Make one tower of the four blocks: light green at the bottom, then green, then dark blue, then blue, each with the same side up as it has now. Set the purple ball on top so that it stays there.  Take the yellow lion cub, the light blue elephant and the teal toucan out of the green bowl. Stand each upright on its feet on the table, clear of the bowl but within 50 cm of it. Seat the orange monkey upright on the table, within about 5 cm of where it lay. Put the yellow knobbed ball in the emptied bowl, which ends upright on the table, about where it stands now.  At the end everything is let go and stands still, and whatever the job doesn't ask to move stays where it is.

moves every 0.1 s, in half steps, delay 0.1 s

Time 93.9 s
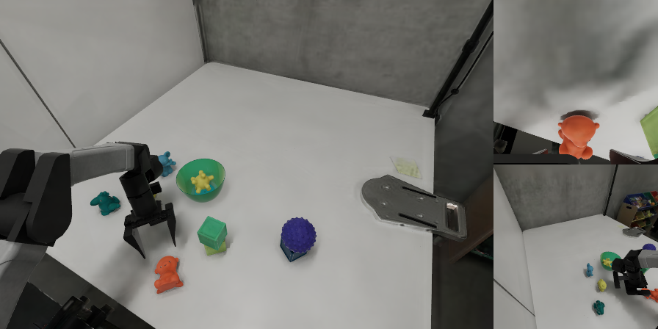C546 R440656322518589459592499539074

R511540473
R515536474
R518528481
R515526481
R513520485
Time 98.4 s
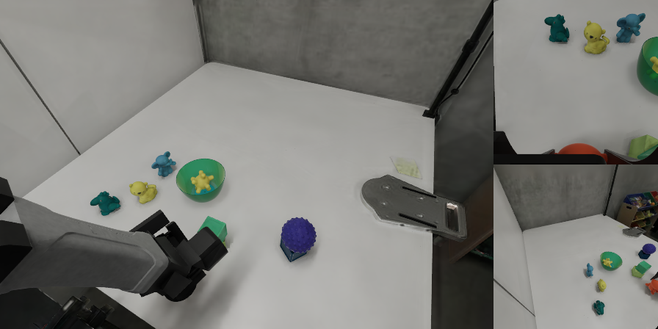C546 R448650315449557564575493566057

R492490519524490507490
R498492518518494502490
R502492518514496500490
R502494518511498498490
R503498517510498500490
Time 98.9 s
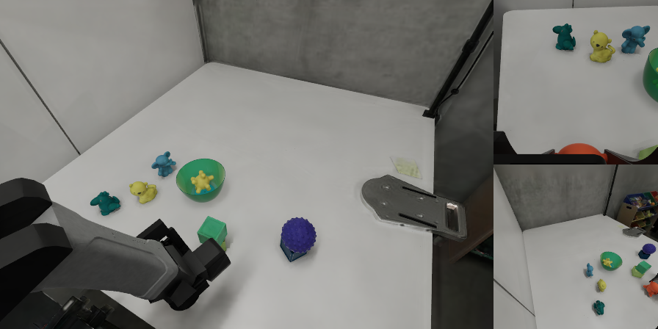C546 R446652315444550566572490568057

R500498514507498500490
R501494513507498500490
R504488515508500498490
R506484516508500498490
R503484514507500500490
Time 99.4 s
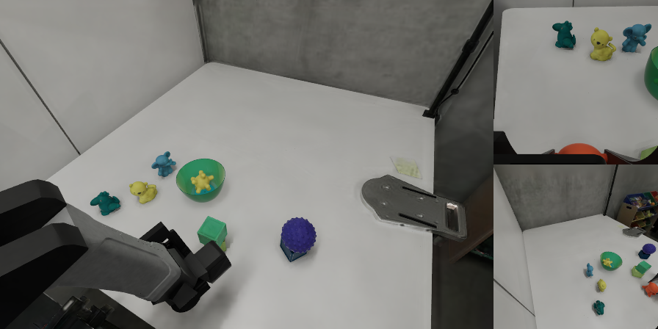C546 R446654315444549567572489568057

R499484512506500502490
R499484512506500502490
R500486510
R502488508
R502490508
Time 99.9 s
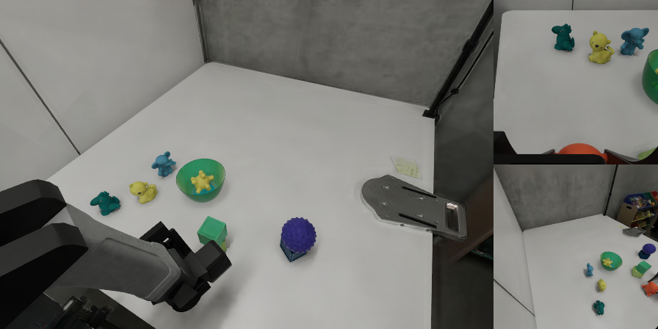C546 R446654316444547568572489568057

R503490507
R504492505
R502492504
R502492504
R502494504
R502494504
R503494502
R503496502
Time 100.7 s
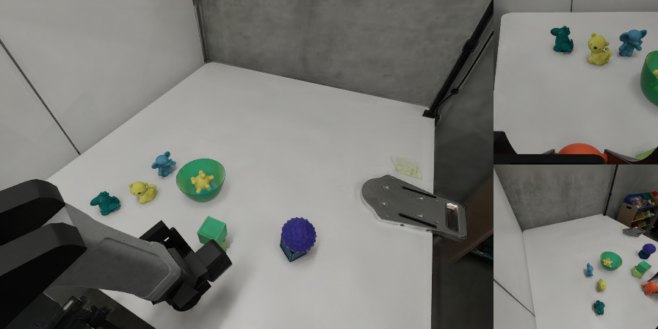C546 R446653316444547568573488568057

hold
hold
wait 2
R498504499493502500490
R497508498487504501490
R497512498483506500490
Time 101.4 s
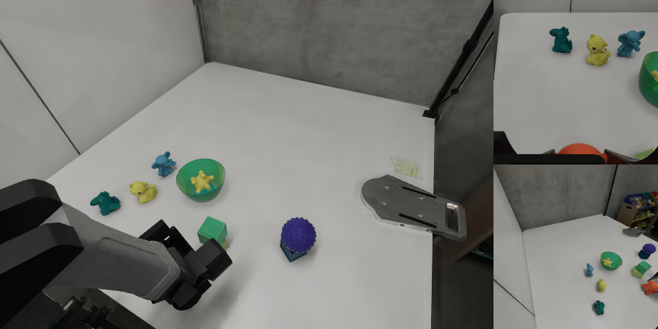C546 R447652317444547568573489567057

R496516499483504500490
R497520498486504500490
R499520497490502500490
R499518494493502500490
R496518495493500500490
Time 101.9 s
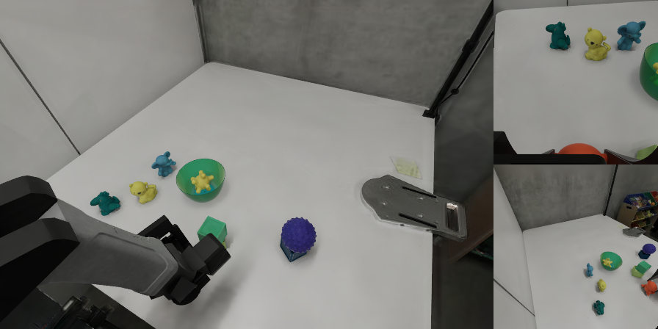C546 R447653317446550567575493566057

R494518494493500500490
R493518493493500500490
R493518493
R493518493
R493516493
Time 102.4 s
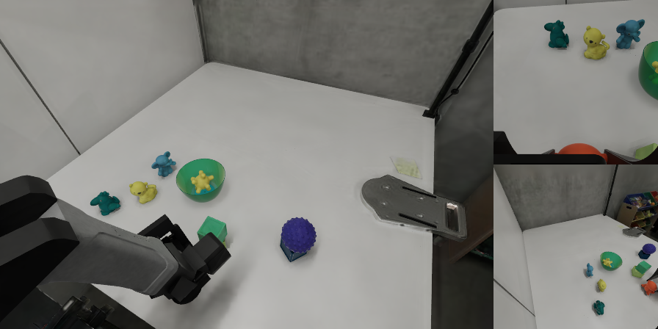C546 R447653317446551567575493566057

R493514493
R493514493
R493512493
R492510494
R493506496
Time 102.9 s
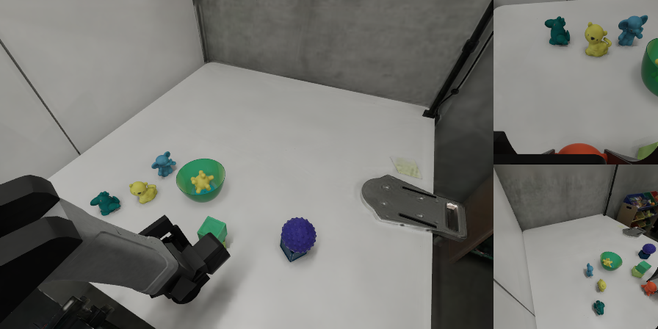C546 R447655317446553566575494566057

R495504497
R495502497
R497502498
R497502498
R497502498
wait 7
R498500496500500500518
R498500496499500502518
R499500497499500502513
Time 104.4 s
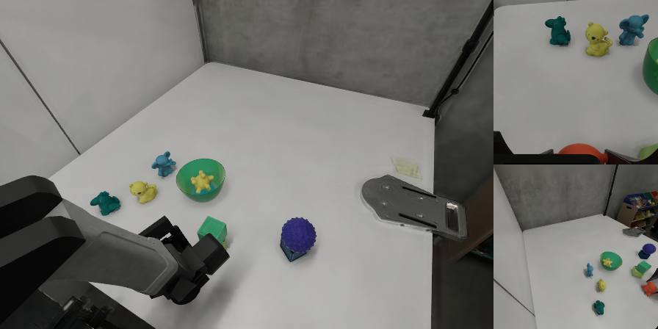C546 R446655316446553566575495566068

R507496504
R508496506
R508496506
R508496506
R508496506
R508496506
R508496506
R507498504
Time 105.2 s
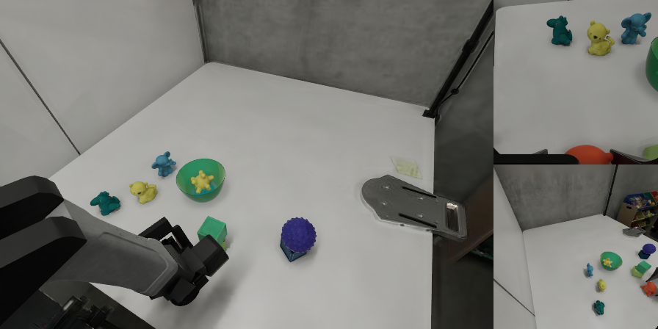C546 R446656316446553565575495566074

R503498502
hold
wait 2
R520476499506500494500
R541452496510502490500
R557440483511504488500
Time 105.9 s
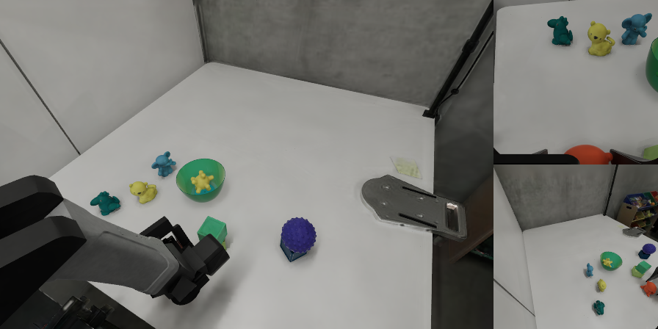C546 R446655316445553565574496567074

R570428475512506486500
R585416485510518485500
R595408495510528485500
R599406507505538489500
R600408510501546496500
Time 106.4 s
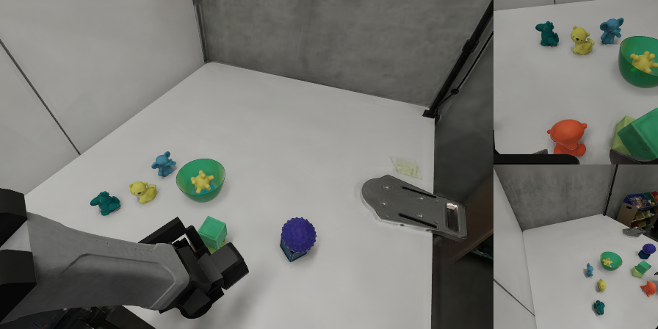C546 R459644311454553571581492558074

R598418513494550501500
R594424511491554506500
R594430511493554507500
R593432510493554507500
R570446504494544506500
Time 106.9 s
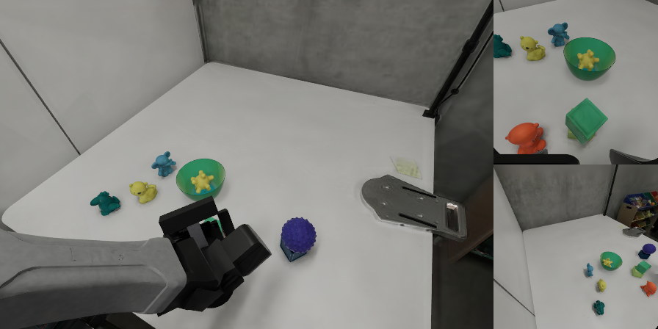C546 R477633315476554581594491534074

R570446504494544506500
R579444508495548504500
R570448507497540501500
R576454506498544503500
R579462505496548507500
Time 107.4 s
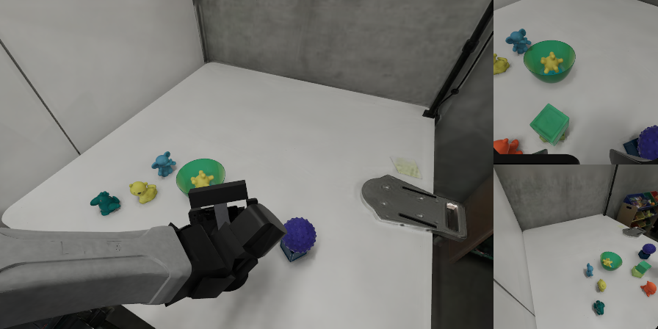C546 R489627318493556582599495512074

R593468510494554508500
R600484510490558510500
R594500508490560515500
R592504507490560515500
R591498511492560512500
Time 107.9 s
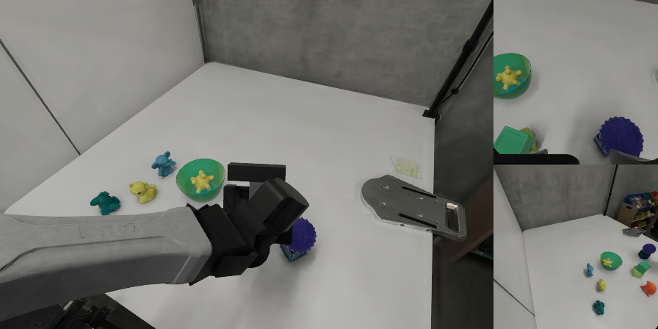C546 R506622322515559579598498482074

R592490514493560507500
R588496516494558506500
R576502520494554506500
R555508515496542507500
R538522511496532507500
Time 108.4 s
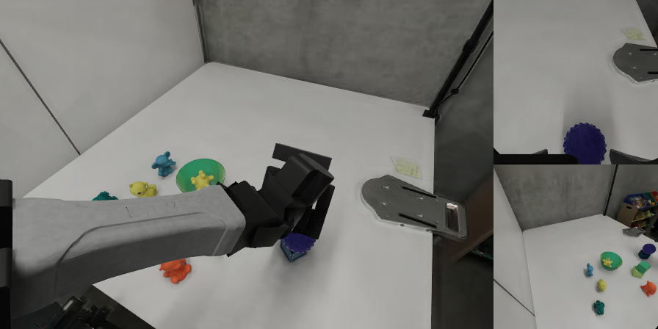C546 R523620325538563568588499452074

R530528509498526503500
R525530510498520503500
R518526510499516502500
R512518511502510501500
R508512510503508499500
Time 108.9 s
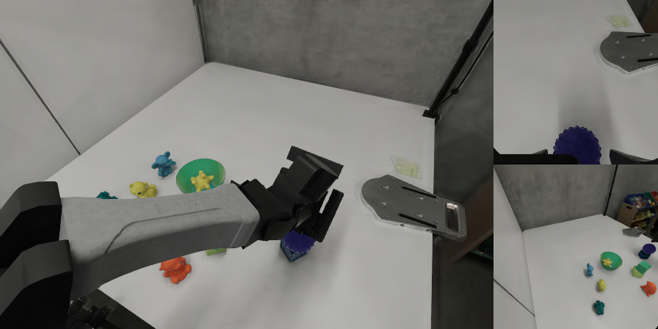C546 R528626326543566561582500442074

R508510510503506499500
R504514508
R502518508
R502518508
R498516506
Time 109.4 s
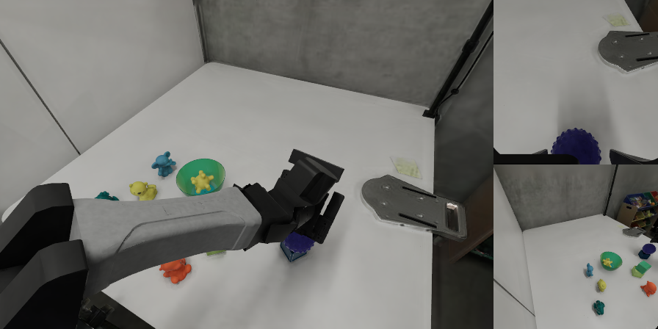C546 R529628327544565561581500441074

R497514505
R497512505
R497512505
R497512505
R495512504
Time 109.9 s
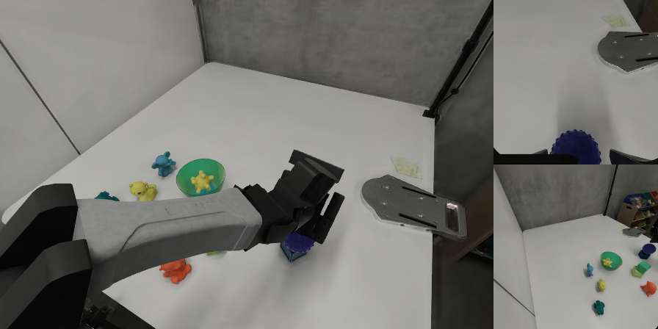C546 R529629327545565561581500441074

R496508502
R498506499
R499504497
R499504497
R499504497
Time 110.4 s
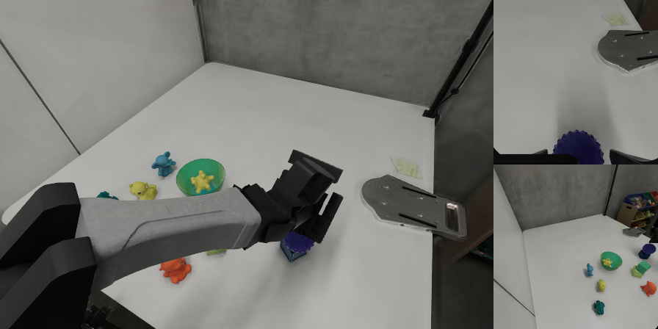C546 R529630328545565561580500440074

R499504497
R498504499
R499504497
R499502497
R498512499
R500522500
R501538503
R499548502
R497540501
R496534502
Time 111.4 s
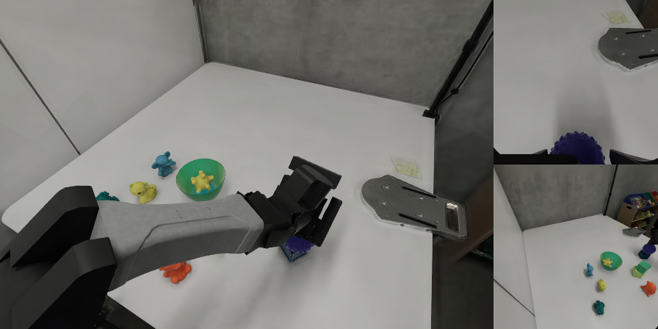C546 R529636328545566561580500440074

R499524504
R501520506
R499514504
R499514504
R501512506
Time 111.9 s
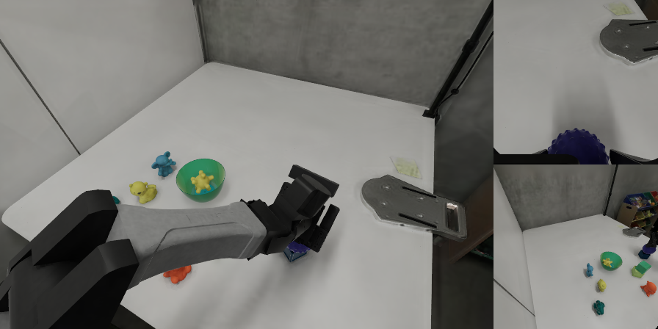C546 R530641328545566560580501440074

R501512506
R499510504
R499512504
R501514503
R502512501
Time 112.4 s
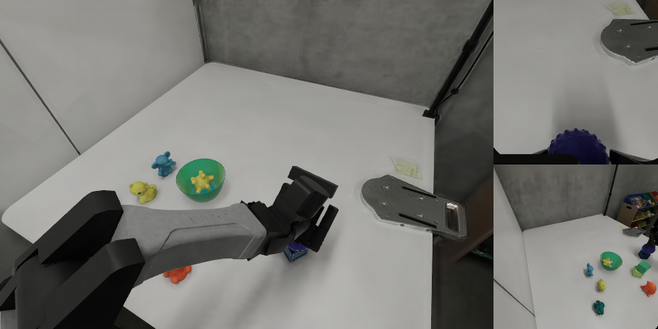C546 R530642330545565561580501440074

R501510498
R504508498
R505506496
R505506496
R505506496
R505504496
R504502498
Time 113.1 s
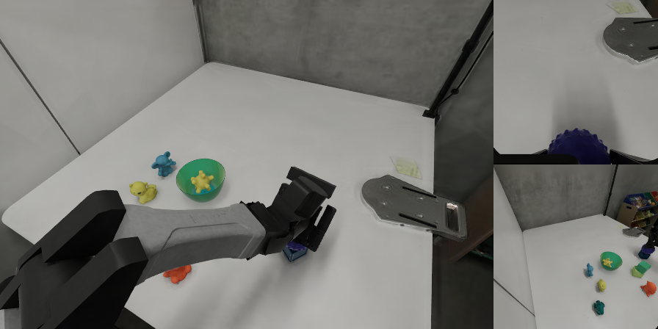C546 R529643330545565561580501440074

R504502498
R504502498
R504500498
R504500498
hold
R502500497
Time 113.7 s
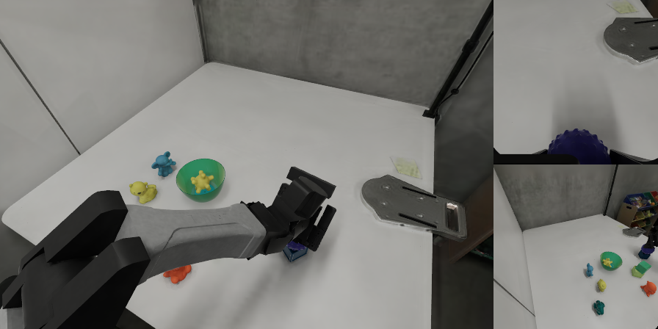C546 R529643331544565561580501440074

R502500497
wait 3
R501500498497500501494
R501500498497500501494
R501500498500500500488
R501498498500502500488
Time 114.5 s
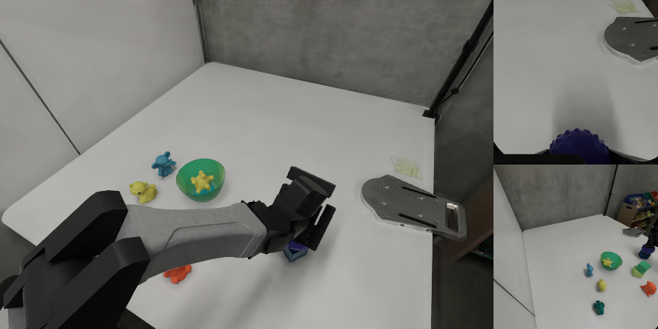C546 R529643331544566561581501441069

R501500498500502500488
R501500498500502500488
R501500498500500500494
R500500500500500500494
R500500500500500500494
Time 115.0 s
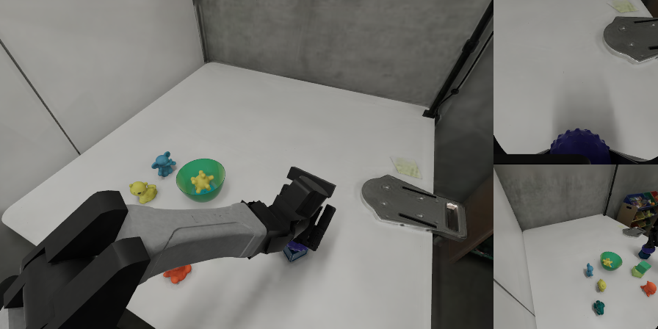C546 R529644330545566560580500441067

R500498500500500500504
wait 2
R506458506505500496500
R514416512508500491500
R512398511508500491500
R510378510510500490500
R518372495512498486500
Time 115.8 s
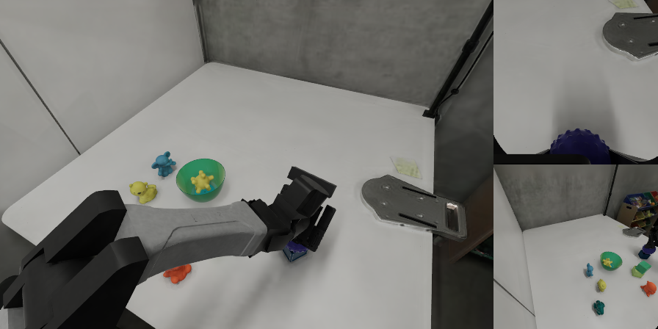C546 R529644329544569558580500440067

R527366485513498485500
R532386464515498486500
R530414448512496489500
R523444441511494491500
R516462444510492492500
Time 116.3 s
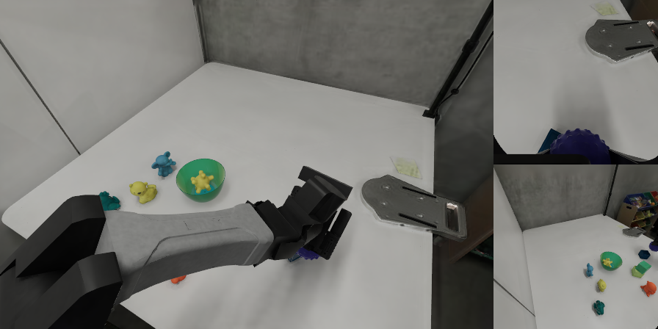C546 R534636320548567556578497437067

R511468452511490495500
R512464457512488493500
R513466463513488492500
R511478462512488493500
R508492467509488497500
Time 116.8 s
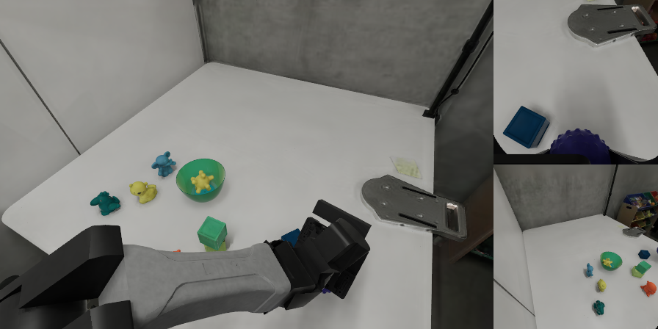C546 R538642304548568555577497436067

R504500476509488497500
R498502492508490498500
R486520503508490503500
R482530509508490506500
R481532511508490506500
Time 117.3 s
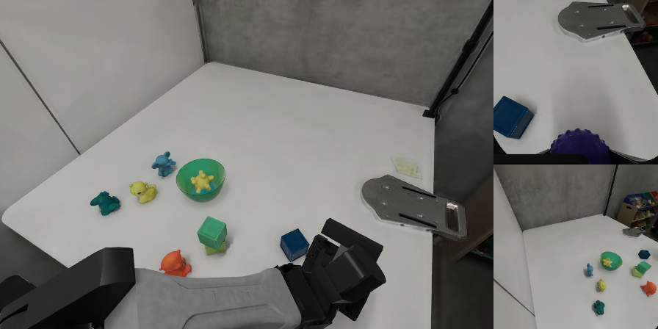C546 R541645298549567556577495437067

R482526509508492506500
R487514508509492504500
R489506509508492503500
R489504512508492503500
R491504513509494501500
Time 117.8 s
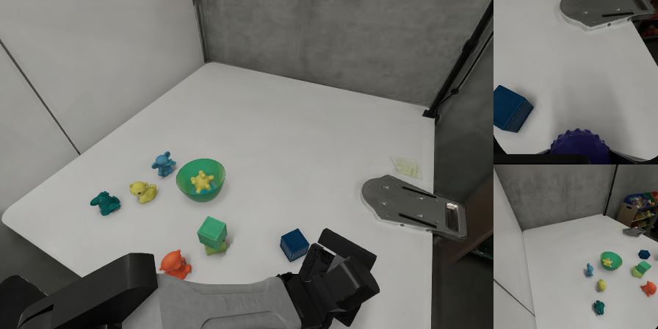C546 R540652297547568556578497438067

R492506516509494501500
R490504515509494501500
R488500514509494504500
R488494514509494504500
R490490515509494501500
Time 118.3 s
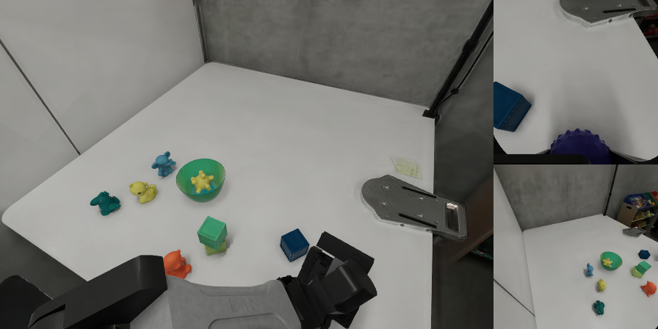C546 R540654297547568556578497438067

R490488515509494501500
R490488515509494501500
R490488515509494501500
R491488513508494503500
R495486511506496502500
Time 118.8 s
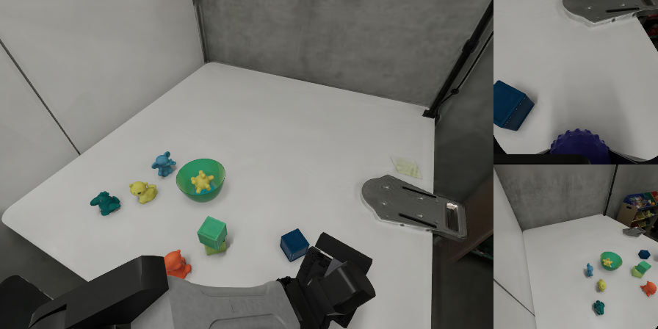C546 R539655297546568557579498439067

R500486507
R502488504
R503488502
R504488501
R504488501
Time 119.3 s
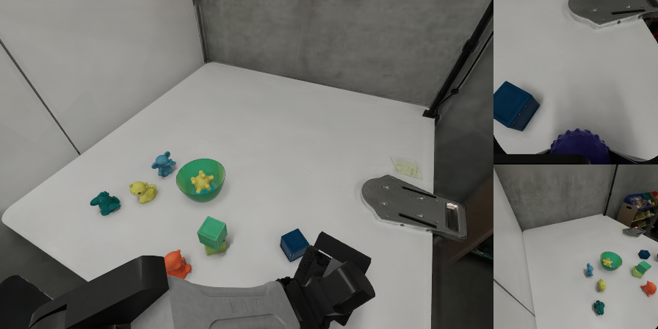C546 R538655299544567560580500440067

R504488501
R504488501
R504488501
R504488501
R506488499
R504488501
R506496499
R507502497
R506504499
R504508498
R504512498
R504512498
R502514497
R501514496
R502514497
R502514497
R502514497
R501514496
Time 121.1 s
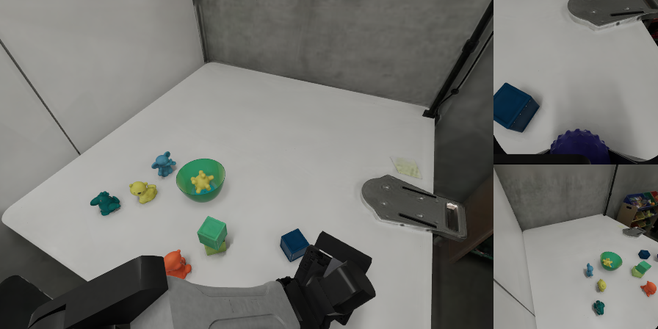C546 R539654299545566560580500440067

R499516497
R497516498
R496516499
R496516499
R496516499
R496514499
R496512499
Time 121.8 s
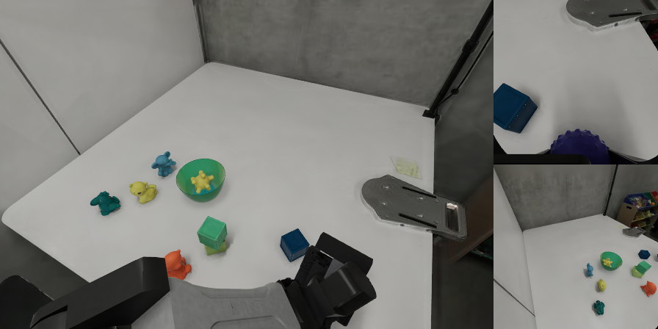C546 R539655298545566560580500440067

R498506499
hold
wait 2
R500500500501500498514
R500500500500500500507
R497502501500500500505
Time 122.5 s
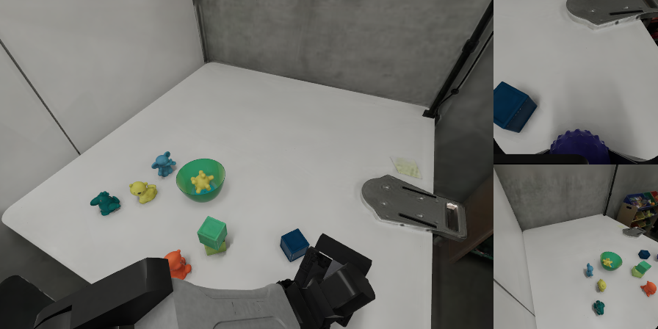C546 R539655298546566560580499440074

R496504499
R496504499
R496504499
R496504499
R496504499
R496504499
R496504499
R496502499
R496502499
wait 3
R514460507502500494500
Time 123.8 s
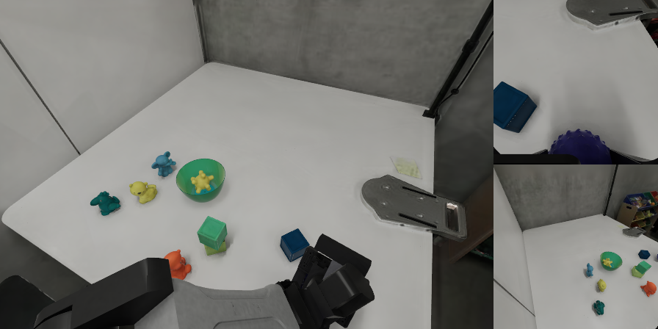C546 R539656298546566560580499440074

R532418517505500486500
R534394521506500485500
R539372524507500483500
R538356533507504483500
R542362534507504478500
R535358541507508478500
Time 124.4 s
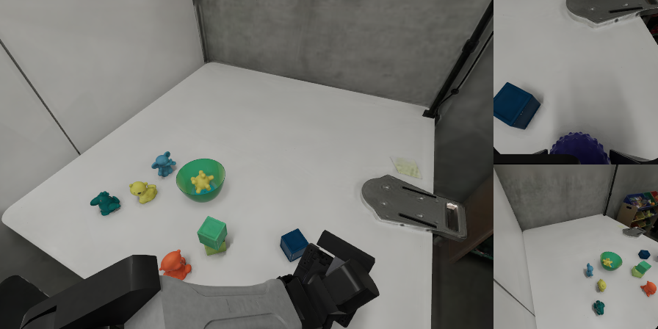C546 R538651298544568558579501439074

R507384551503516488500
R482404558501524496500
R466420564500530500500
R452438560499534504500
R451452551498538506500
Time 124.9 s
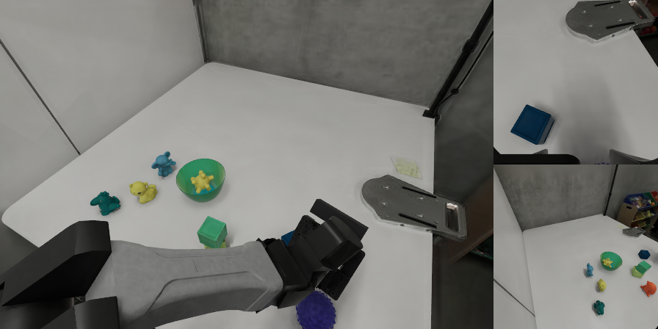C546 R533641307549570553573501431074

R453456548497542505500
R459456550498544503500
R461454554499544502500
R469464554499542502500
R482468551500538500500
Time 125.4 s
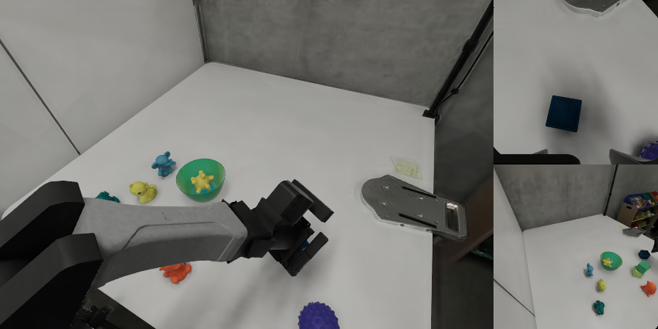C546 R518644316549580535556502417074

R504464544504530493500
R521480536506520492500
R521504522502514497500
R519516518499510497500
R515516520501506498500
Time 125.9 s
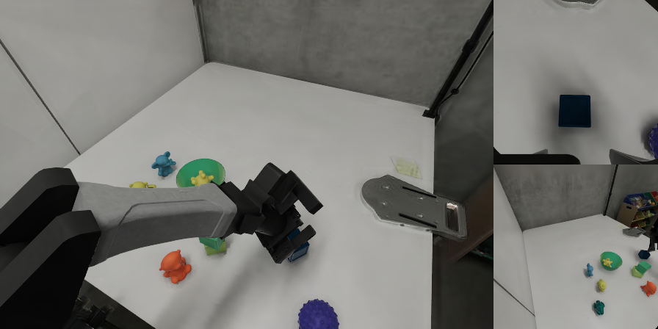C546 R516645320552581526544501410074

R516504523
R520494528503502495500
R523490530504500493500
R526490530504500493500
R524494528504498493500
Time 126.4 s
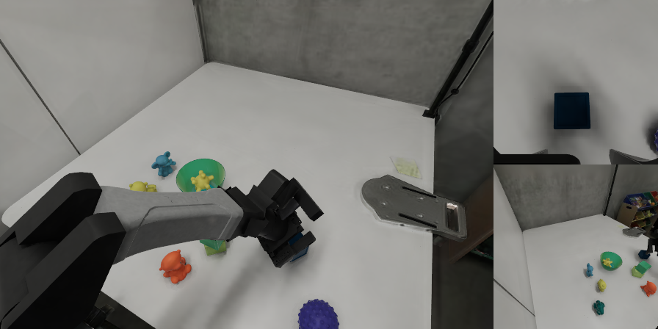C546 R516650320551583523541500409074

R521492526504498493500
R518486524504498493500
R518480524504500493500
R519478525506500492500
R519478525506500492500
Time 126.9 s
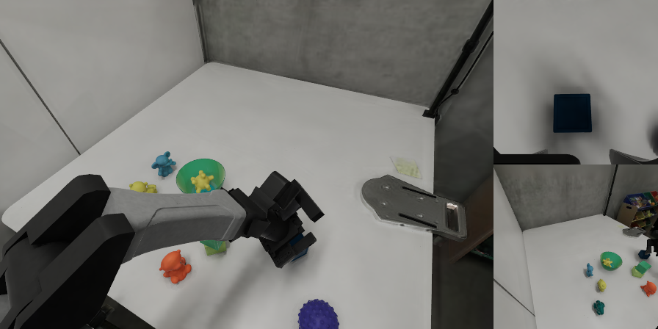C546 R517651321551583523541500409074

R511484519503498495500
R505490513
R503496507
hold
hold
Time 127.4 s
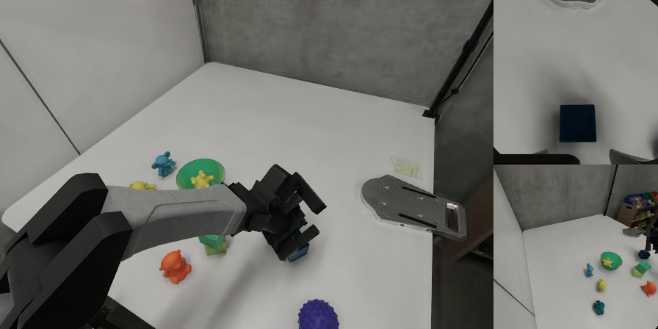C546 R519649324553581525542501409074

hold
hold
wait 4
R505510503
R510520507
R519536508
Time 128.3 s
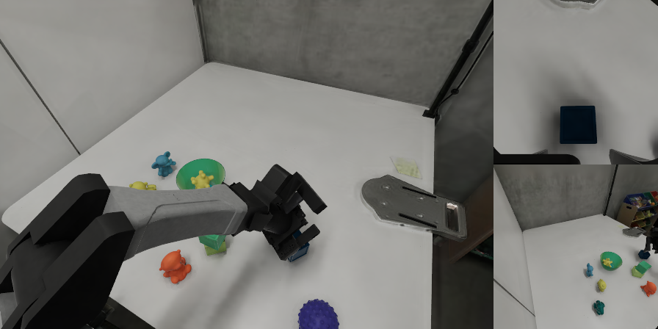C546 R520649325554580525542501409074

R523548508
R518538505
R517532504
R517522504
R520518506
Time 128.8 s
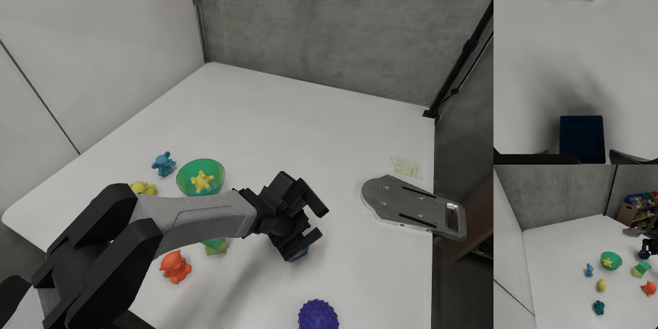C546 R523657327553581525542500409074

R514516500
R511516498
R511516495
R512516496
R512516496
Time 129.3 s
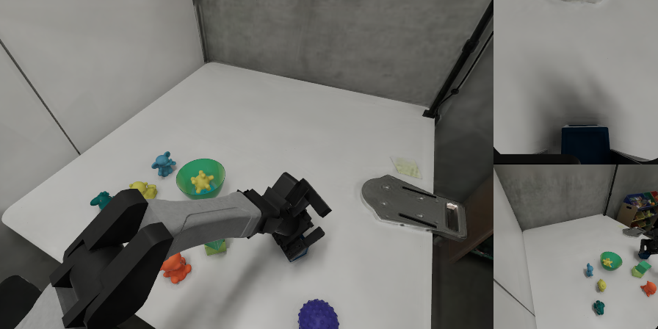C546 R525660329554580525542501409074

R513516495
R513516495
R510512492
R507508490
R507504490
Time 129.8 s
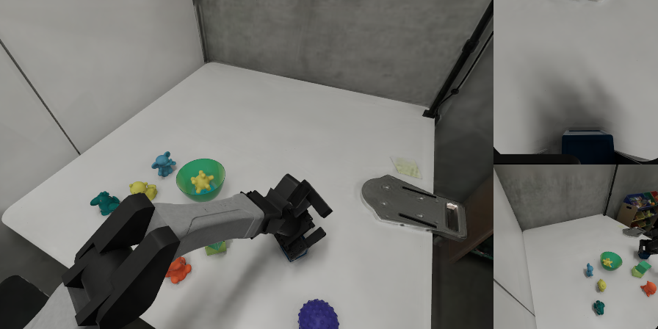C546 R526662330554581525542501409074

R507504490
R507504490
R506504487
R505504489
R503504492
R499504497
R496504502
